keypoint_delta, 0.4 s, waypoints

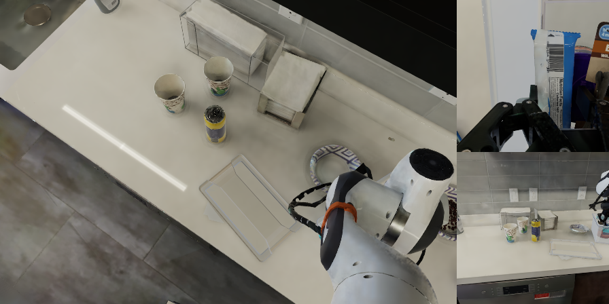R 383 869 96, 13 97 -22, -48 25 84, 48. Camera 959, 0 94 33, 100 -1 0

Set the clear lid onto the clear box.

R491456506500500496498501505
